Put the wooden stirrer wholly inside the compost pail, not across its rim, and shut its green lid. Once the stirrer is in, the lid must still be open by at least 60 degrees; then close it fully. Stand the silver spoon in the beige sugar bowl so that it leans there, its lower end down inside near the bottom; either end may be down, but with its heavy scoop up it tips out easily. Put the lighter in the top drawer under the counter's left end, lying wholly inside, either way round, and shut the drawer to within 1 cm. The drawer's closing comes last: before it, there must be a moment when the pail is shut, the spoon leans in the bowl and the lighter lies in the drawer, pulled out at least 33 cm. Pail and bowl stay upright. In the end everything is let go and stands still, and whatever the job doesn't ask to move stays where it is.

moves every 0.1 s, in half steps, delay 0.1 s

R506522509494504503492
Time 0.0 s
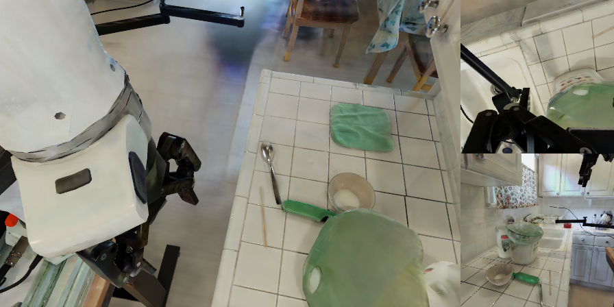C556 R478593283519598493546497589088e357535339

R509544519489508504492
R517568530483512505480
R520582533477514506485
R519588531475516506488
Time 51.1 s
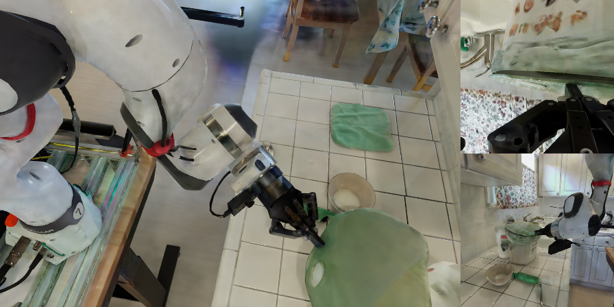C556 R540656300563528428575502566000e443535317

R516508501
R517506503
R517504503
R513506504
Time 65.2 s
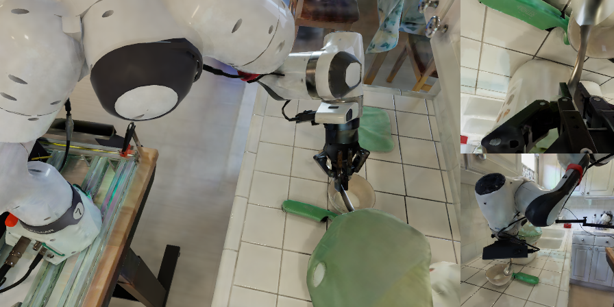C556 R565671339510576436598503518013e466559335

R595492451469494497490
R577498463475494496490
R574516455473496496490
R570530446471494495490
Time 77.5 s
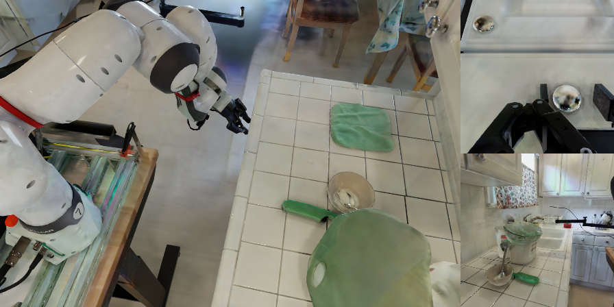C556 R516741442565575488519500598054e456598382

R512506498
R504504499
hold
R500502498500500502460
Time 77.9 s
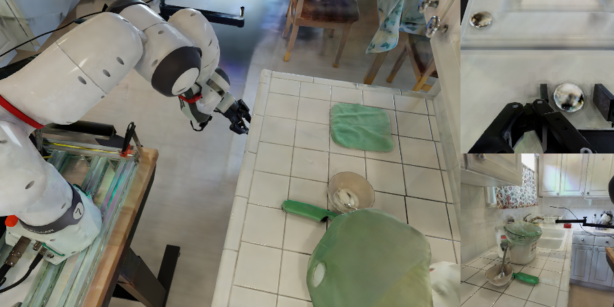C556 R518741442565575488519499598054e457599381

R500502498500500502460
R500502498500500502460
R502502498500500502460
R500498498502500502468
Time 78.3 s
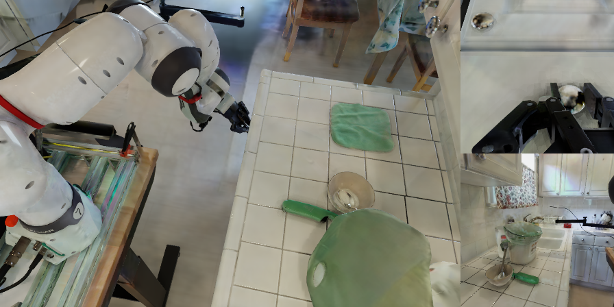C556 R517742442565575488519500598033e457599381

R500498498502500502468
R500498498502500502468
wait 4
R490498500
R478498502
R461498507
R443498510
R419498514
R398498519
R380496522
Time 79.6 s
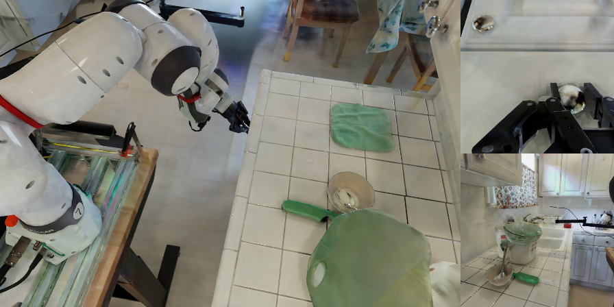C556 R514742442565575488519500598033e456598382

R372496524
R372496524
R374496523
R378496523
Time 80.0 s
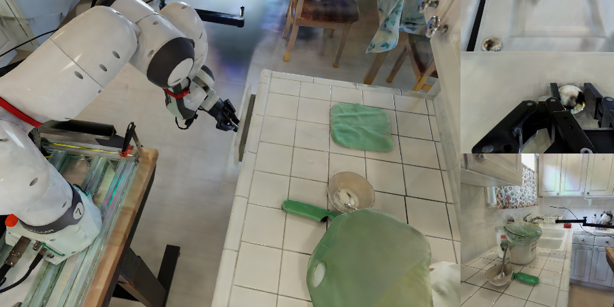C556 R499742445565575488519500598033e452596386

R384496522
R405496516
R413496515
R421496513
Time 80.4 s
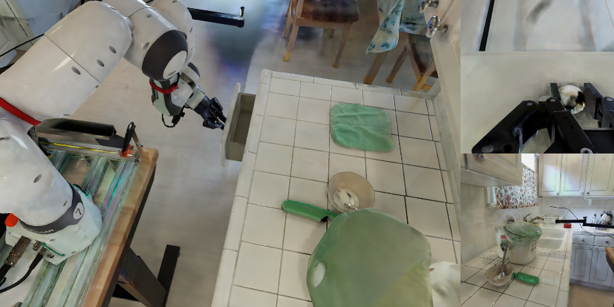C556 R490742447565575488519500598033e449595388

R427496512
R433496511
R437496511
R441496508
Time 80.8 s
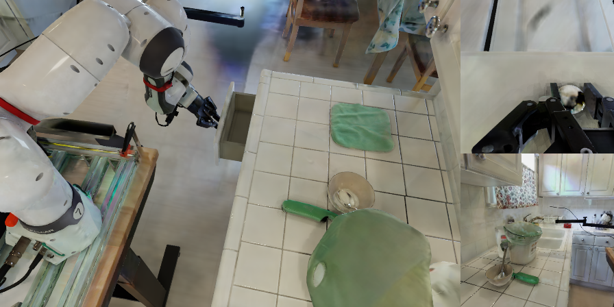C556 R485742448565575488519500598033e447595389

R442496508
R442496508
R442496508e491494506
R442496508e493496505
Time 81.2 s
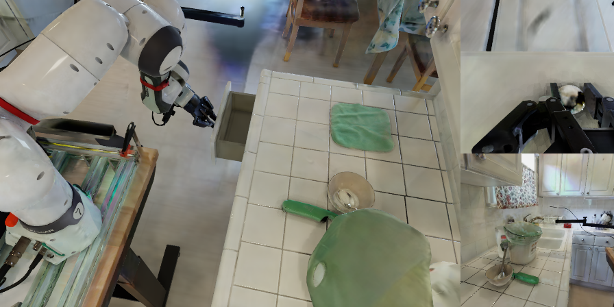C556 R482742449565575488519500598033e446595390

R450496506
R460496505
R468496503500502502522
R472496503500502500522
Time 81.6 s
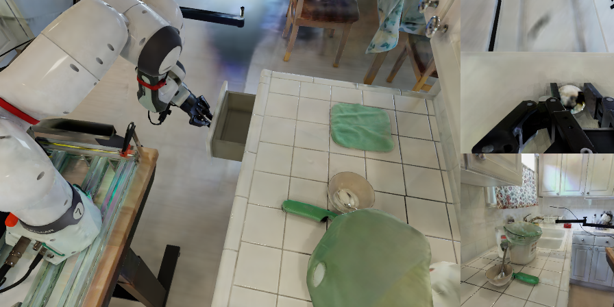C556 R479742450565575488519500598033e446595390

R476496502500502500522
R489496496500502498514
R508494486499502496505
R516494485
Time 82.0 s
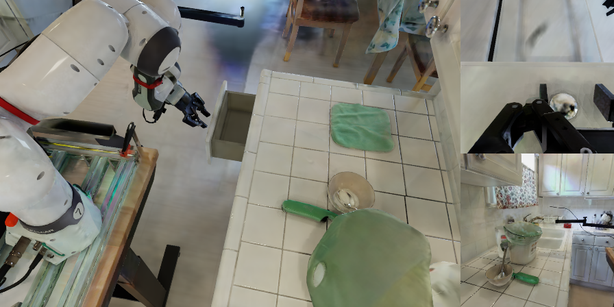C556 R474742451564576489518499598055e445595391

R514494489
R513494492
R510494496
R504494499
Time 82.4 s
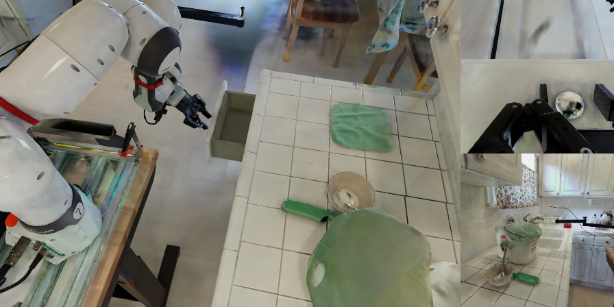C556 R476742450564575488519500598055e445595391

R502494502
R500494502
R500494500
R498498500
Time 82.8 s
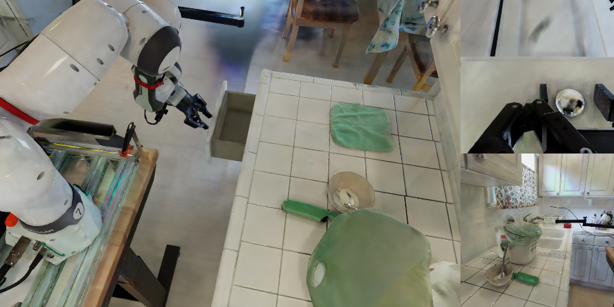C556 R476741450565575488519499598055e445594390

hold
hold
hold
hold
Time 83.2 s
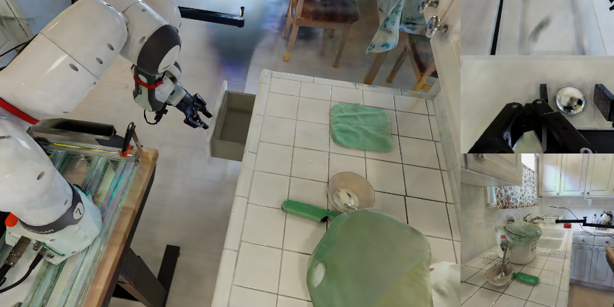C556 R475741450565575488519499598055e446592390

hold
R487488504
R473474507
R468434493505498515500
R466394477507498527500
R474362456511498541492
R489340435510496549492
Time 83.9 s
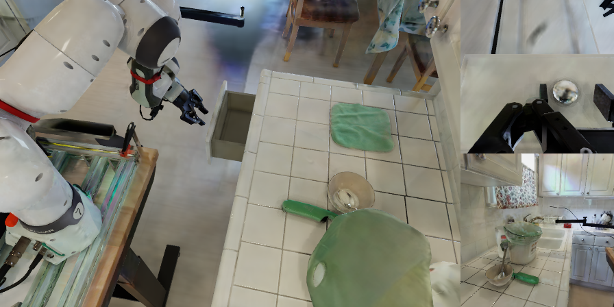C556 R471729449555583493518496598049e449581383

R496376440506496537460
R525398433504500536460
R542422436502506538460
R556456448501506540467
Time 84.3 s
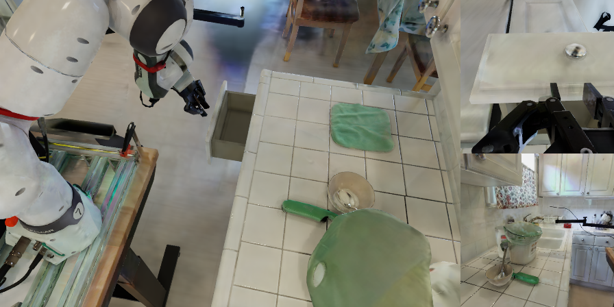C556 R475715441542591495521496598023e455566370

R572480459503504540477
R576502467504502538488
R552510485505500530500
R531540503506498523500
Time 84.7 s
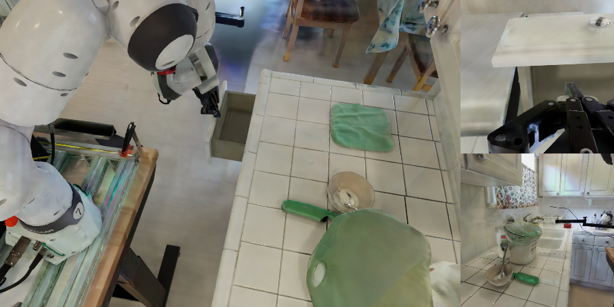C556 R489712430525597494525499597000e461564359

R514570520505498519500
R503574530505498517500
R494572534504498513500
R490566534504498510500e517562528
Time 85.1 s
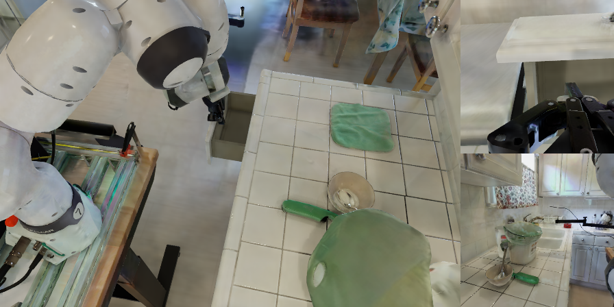C556 R487720430519598495525500597000e465569357

R488546535503498506500
R488530535
R484516535
R484510535
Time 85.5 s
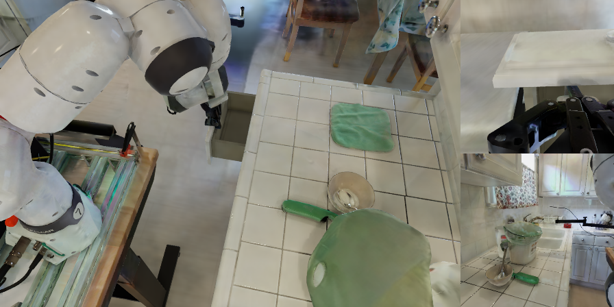C556 R485724430517598495524501597000e466572358

R469508534
R451508537
R425508539
R403508541
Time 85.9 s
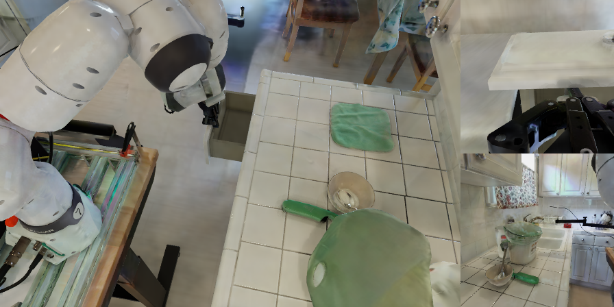C556 R480725433518598496524500597000e464572361

R417506534
R410502532503500504500
R408500530
R414498529
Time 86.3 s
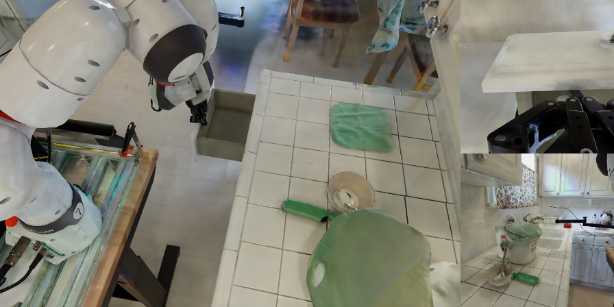C556 R468726436517598496524500597000e462572365

R404496531
R398496530503500504500
R401496529
R398496530e468494538
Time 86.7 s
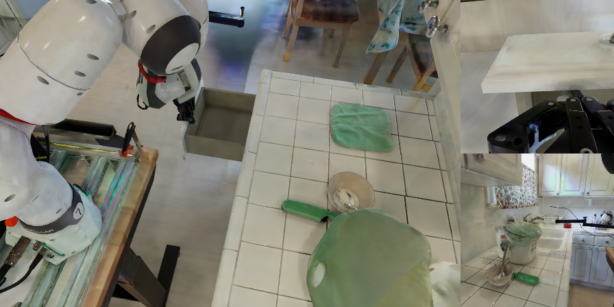C556 R456726438516599497524499597000e458571369

R399496529e464494541
R405496526500500502500
R413496525
R427496523
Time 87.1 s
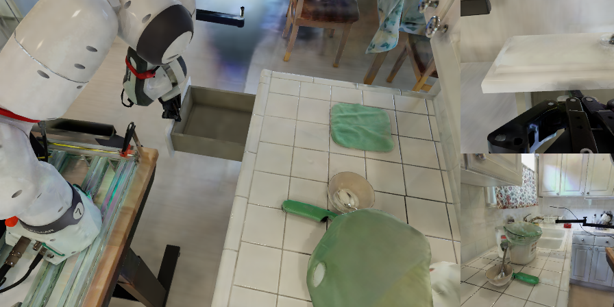C556 R445726441515599497523499597000e455571373

R438496519
R456496516
R464496514
R466496514
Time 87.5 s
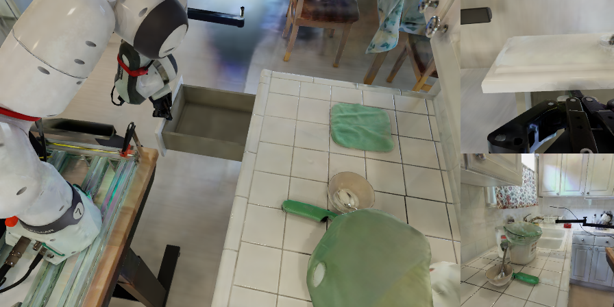C556 R439726442515599498524499597000e453571376

R466496514
R464496514
R462496515
R460496515
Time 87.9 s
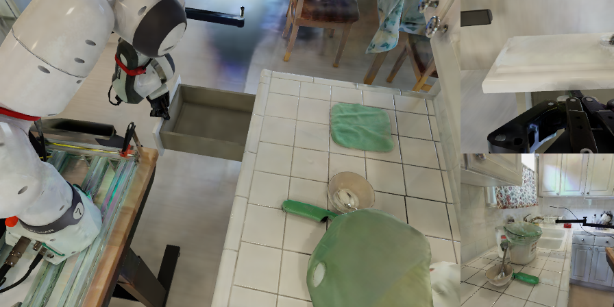C556 R437726442515599498524499597000e452571376

R462496515e481498517
R468496514e483498517
R476496512
R482496511
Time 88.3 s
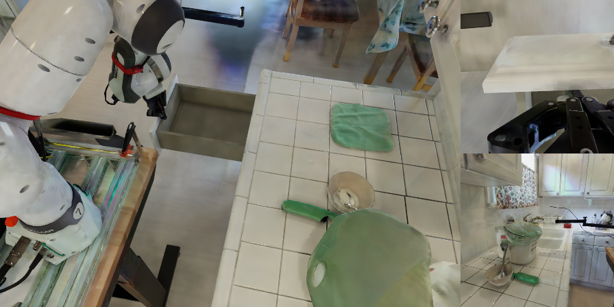C556 R434726443515599498523499597000e451570377

R486496511
R488496510
R488496510
R491496510
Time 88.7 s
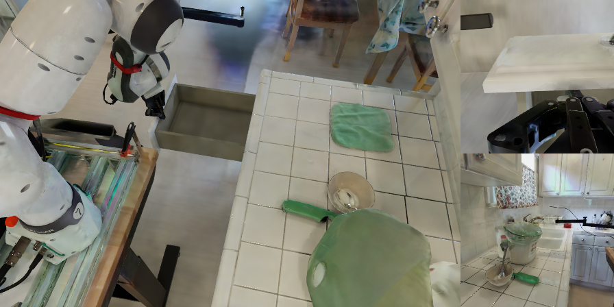C556 R432725443515599497524499597000e450570378

R495498509
R501498508
R505500505
R507502505
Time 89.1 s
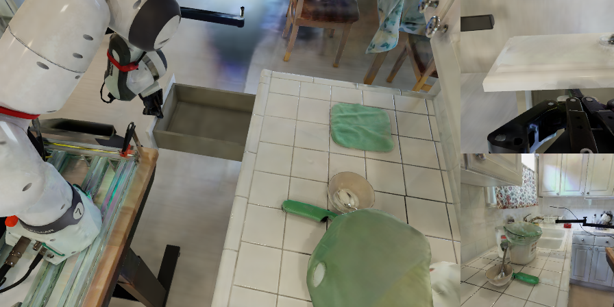C556 R431725444515599497524500597000e449570379

R507502505
R507502503
R506502501
R504504499
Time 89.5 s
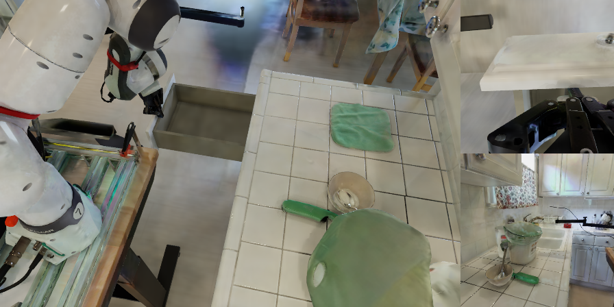C556 R431725444515599497524499597000e449570379

R504504497
R504504497
R504504497
R504504497
R502504498
hold
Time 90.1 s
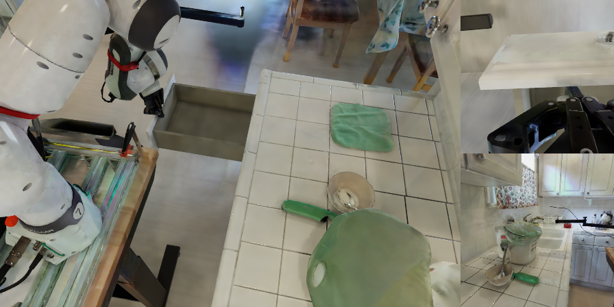C556 R432725444515599497524499597000e450570378

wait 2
R510492498
R522480496
R546446486
R565412475
R574380457509500505514
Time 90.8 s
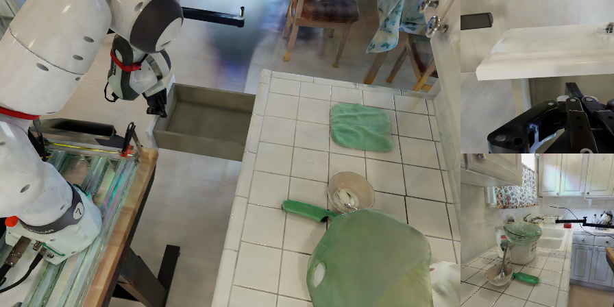C556 R439721444514599498526499597002e452566372

R574360437515502508512
R565356418529506513527
R559358405536508518518
R555364393538510518534
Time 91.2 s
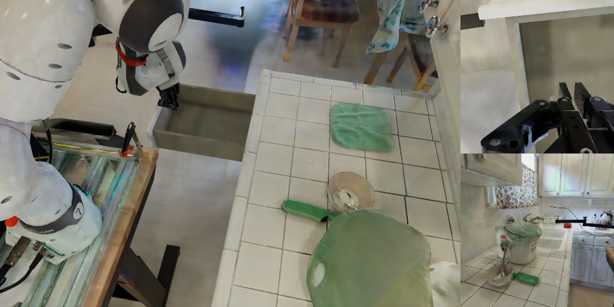C556 R450705439508599510531488595023e454555358

R554370387538510518524e448386359
R547392395531508513525
R542412402522504508515
R536428413515502506508
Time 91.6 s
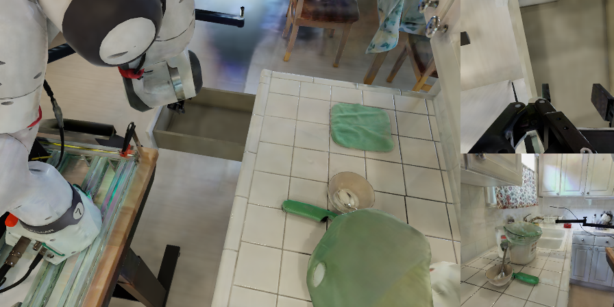C556 R462690425500596527538475589058e452544338

R518450438511500502500
R520460440508498501500
R526466439506498501500
R537464433506498501500
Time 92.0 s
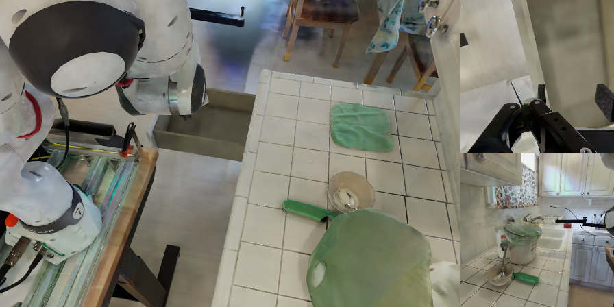C556 R468683416498595532540471587058e450540324

R529474442
R528482440
R528486440
R538486437498494502500
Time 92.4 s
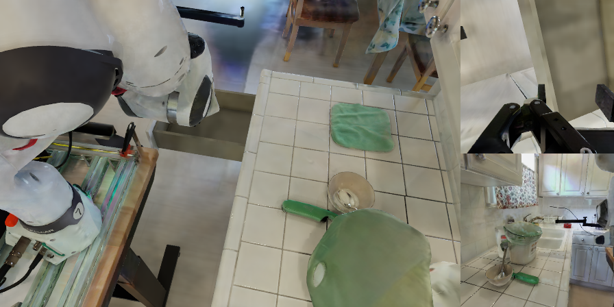C556 R476679406500594533541470586058e448540310

R528488451
R530488450
R534488450
R545484442e481510436
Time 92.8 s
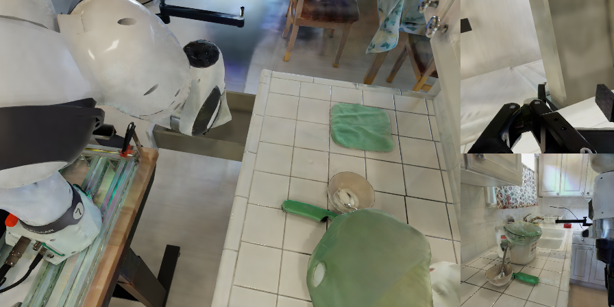C556 R483678397499595532540471587058e446541301

R535486456e484508452
R541488453500496500500
R544490450498494500500
R555488440496494499500
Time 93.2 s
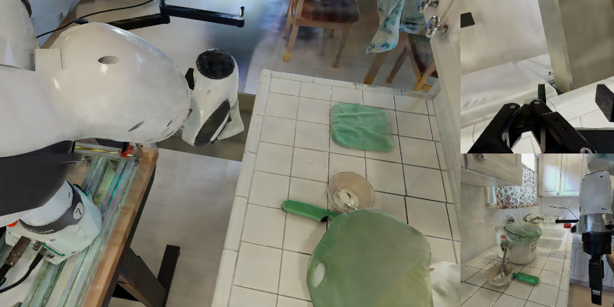C556 R490677388499595532540471587058e443543293

R543490456
R547492454498496498500
R549496451496496499500
R557498442493496497500
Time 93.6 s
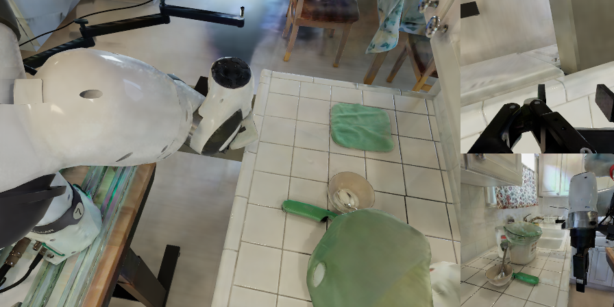C556 R497676381500595531539472587058e442544289

R545498454494496499500
R549504451493496497500
R554510448493496495500
R563514439491494493500e508500509
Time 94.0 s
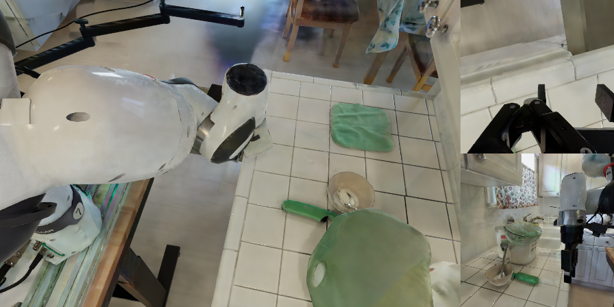C556 R505676373502596528539474588058e441545287

R550512451491494495500e508498511
R552516451489494494500
R556520450487496494500
R566524444482496491500
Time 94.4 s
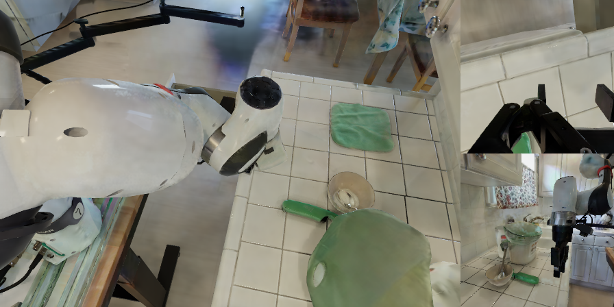C556 R513678365504597525538475589058e442546286

R553518454485494492500
R557520452484494491500
R562520447482494489500
R571524437480494489500
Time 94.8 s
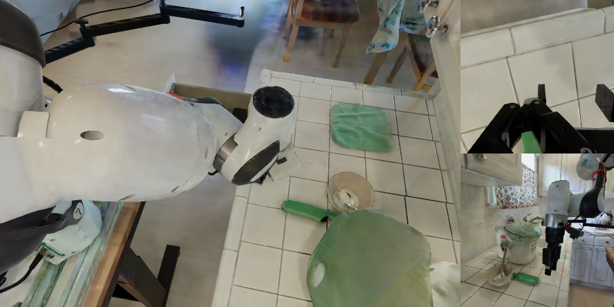C556 R520682358508598520537478590058e445547288

R557518452484494491500
R559518451484496491500e523504527
R562522449484494491500e527508526
R568526446484494489500
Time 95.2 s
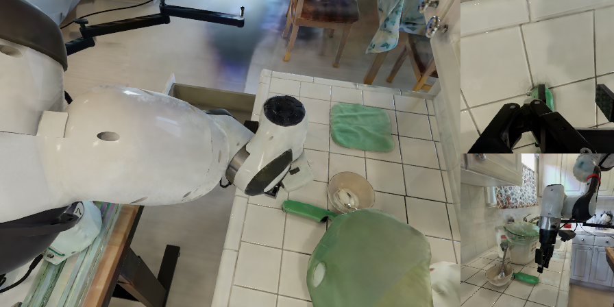C556 R530686348512598513536484592058e448549290

R560520457486494490500
R548526474490494491500
R538532487495496493500
R532538495495496495500
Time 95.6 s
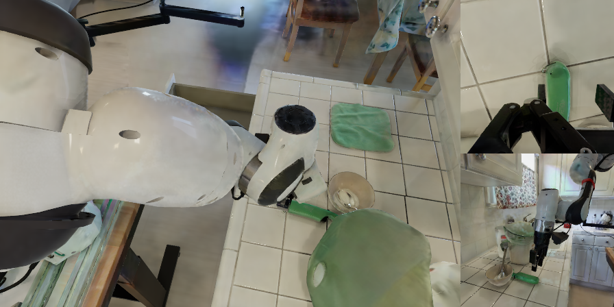C556 R535690342514599507535488593058e451551291

R527536502497498494500
R525530506
R523524506
R523520504
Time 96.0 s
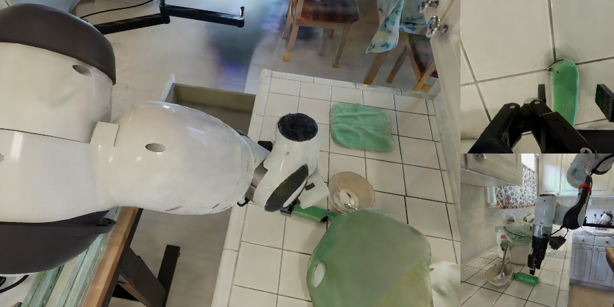C556 R537694342514599506534489593058e455554291

R523518502499500494500
R521516503499500494500
R519516505499500494500
R517510505
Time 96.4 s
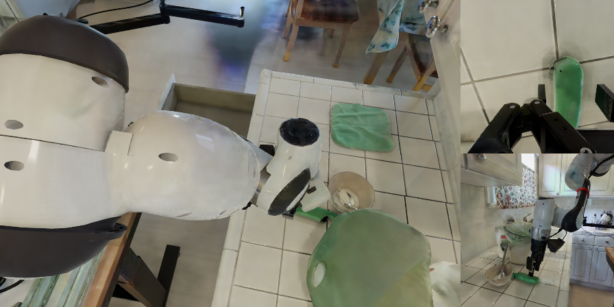C556 R538697341515599506534489593058e456556291

R515504508
R514500508
R511498506
R509498507
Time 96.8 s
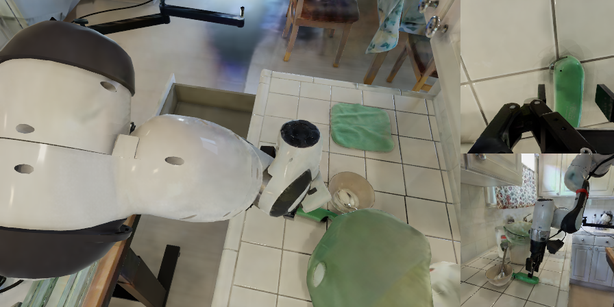C556 R539697341515599506534489593058e457557292

R509498507
R507498505
R507498503
hold
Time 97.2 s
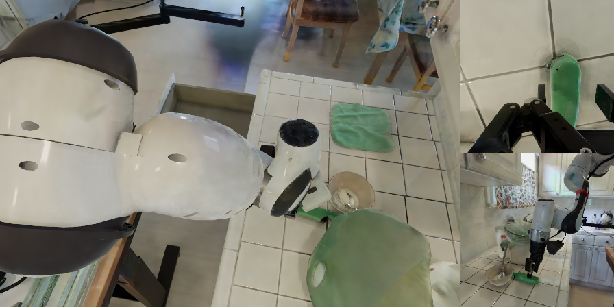C556 R540698342517598506534488593058e457557292

hold
R499498496
R497498496
R498498498
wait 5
R498516500
R496534501500500502500
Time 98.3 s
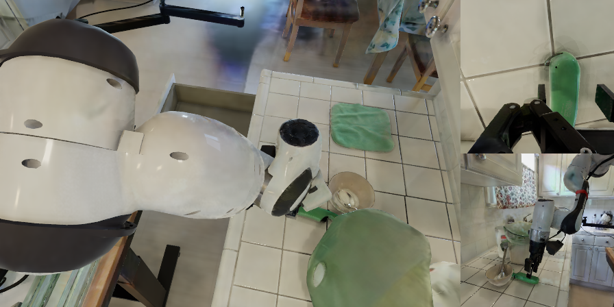C556 R540698342517598506534488593058e458557293

R498546502
R503554508
R508544509
R510534510
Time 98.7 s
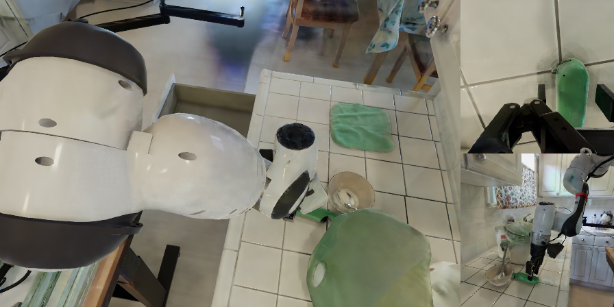C556 R539703342516599505534490594058e460559293

R512522508504500501460
R509516507504500501460
R509514507504500501460
R505514507504500501460
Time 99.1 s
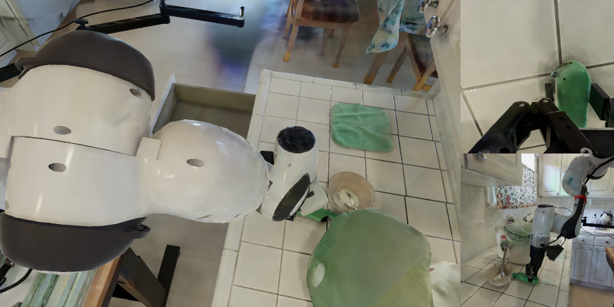C556 R540704342517598505534489593037e461560293

R503514508504500501463
R501514508502500502463
R501514506502498502464
R499514506
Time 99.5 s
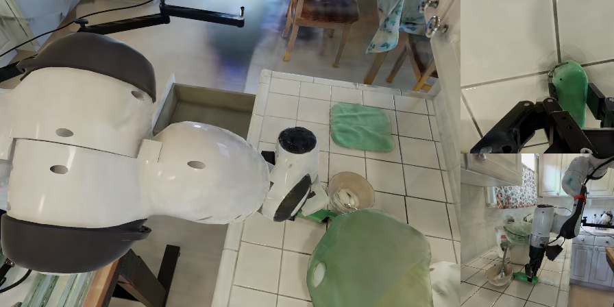C556 R541704342517598506534488593037e460561293

R499514506
R499514506
R499514506
R490504504
R484496501
R464488504
R449482509
R439478510
R432474507
R434472503
R441470498
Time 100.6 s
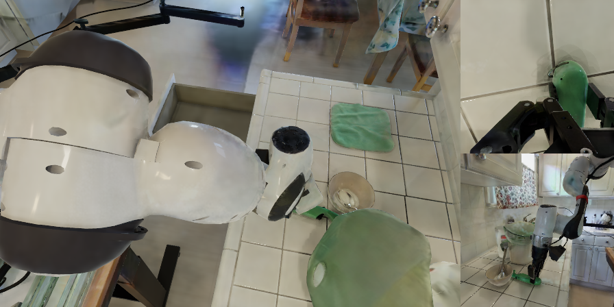C556 R536704345516598508533487594037e460559293

R448468495
R456466491e469448519
R460466491e469450519
R462466490
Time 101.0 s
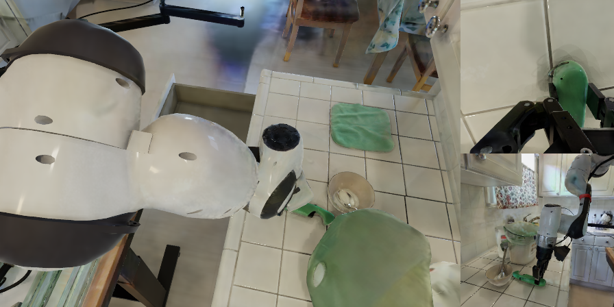C556 R531703346515598509533487594037e458557294

R461468488
R467470487
R473472484
R479474483
